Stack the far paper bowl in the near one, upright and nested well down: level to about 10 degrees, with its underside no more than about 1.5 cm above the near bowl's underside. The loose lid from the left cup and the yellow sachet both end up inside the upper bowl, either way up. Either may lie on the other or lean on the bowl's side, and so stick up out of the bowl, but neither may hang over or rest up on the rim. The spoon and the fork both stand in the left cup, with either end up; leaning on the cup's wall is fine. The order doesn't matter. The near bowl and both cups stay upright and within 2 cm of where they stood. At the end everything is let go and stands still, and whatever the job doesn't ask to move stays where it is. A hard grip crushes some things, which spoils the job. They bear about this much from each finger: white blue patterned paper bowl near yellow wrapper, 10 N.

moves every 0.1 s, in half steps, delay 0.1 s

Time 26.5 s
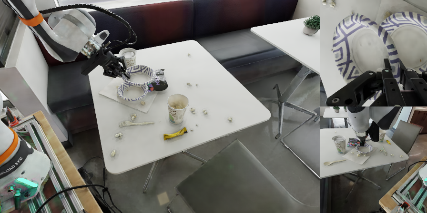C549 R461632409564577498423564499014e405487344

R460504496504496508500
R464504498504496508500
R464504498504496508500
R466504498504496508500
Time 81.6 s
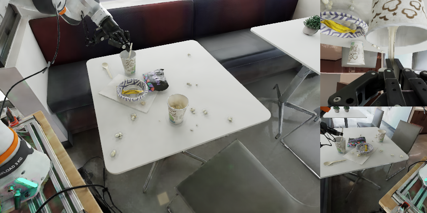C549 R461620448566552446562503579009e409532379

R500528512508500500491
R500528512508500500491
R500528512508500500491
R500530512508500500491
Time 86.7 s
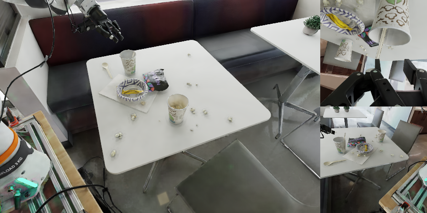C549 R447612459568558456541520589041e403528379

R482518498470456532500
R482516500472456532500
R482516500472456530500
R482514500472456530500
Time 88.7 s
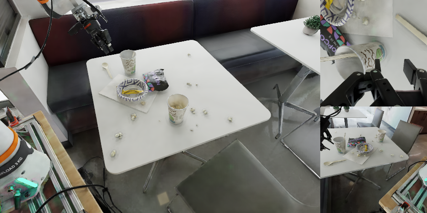C549 R431629459549583472426556538041e414518372

R478532516474458534500
R480534518474458536500
R480534522474458536500
R482534526474460536500
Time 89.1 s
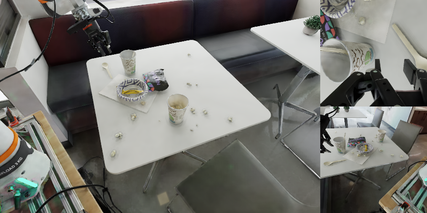C549 R427632458542586470413548513041e416519372

R482532526474460536500
R482532526474460536500
R484530522472462534500
R484528518470462534500
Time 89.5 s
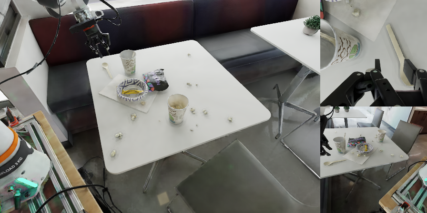C549 R424636459535588469406533489041e418523373

R492522516476474526500
R492520516478476524500
R494520514480478522500
R494518514480478522500
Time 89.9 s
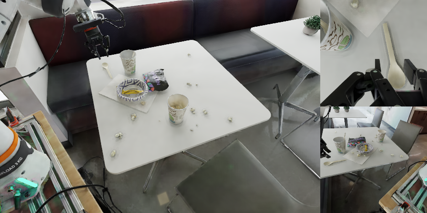C549 R421638459530589465407520471041e418528375

R492518514478478522500
R492518512478476522500
R492520512478476522500
R496518512482484516500
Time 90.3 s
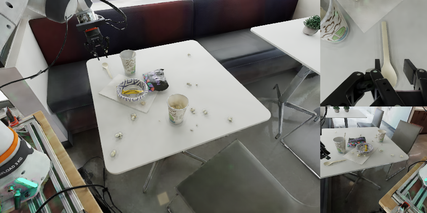C549 R419640460527588462410509457041e418532377

R500514512486492512500
R504510510490498508500
R506506508492500506500
R508504506494502504500
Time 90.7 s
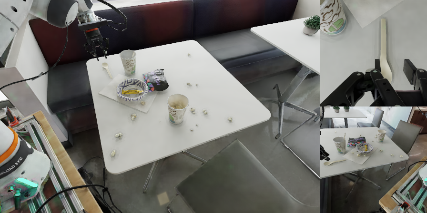C549 R418642460525588460413503452041e417535378

R508504506494502504500
R510504508
R512500514
R516492520
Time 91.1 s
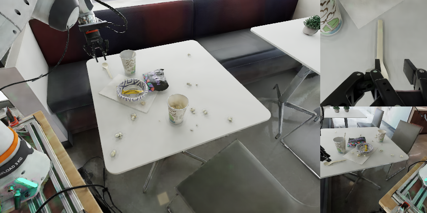C549 R417644459524587456413499451041e416538379

R516486520
R512484516
R508488508
R504494502
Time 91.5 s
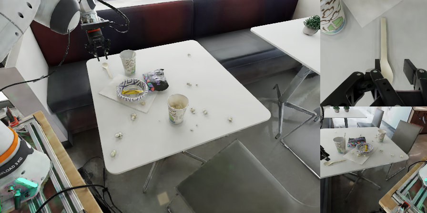C549 R418643461522587456412499453041e416540380

hold
hold
R502500496
R502500496
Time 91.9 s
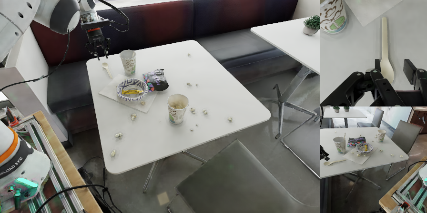C549 R419642462523587457412499452041e416540380

R502500496
R502502496
R502502496
R502500496
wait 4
R512512488500502498500
R520528476500504498500
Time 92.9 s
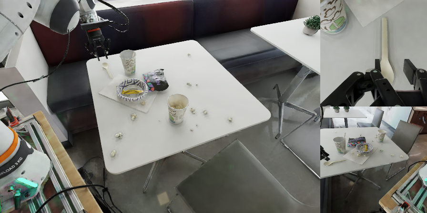C549 R419643461523587457412499452041e416540379

R522540472
R518546474
R510536484
R504530490
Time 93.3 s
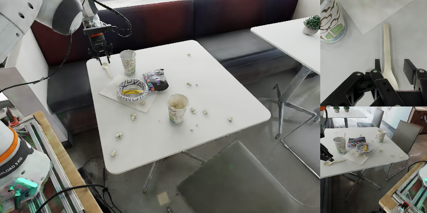C549 R422648456523586454411499453041e419540379

R502524496506500500500
R500522500506500500500
R500516502506500500500
R500514504506500500500
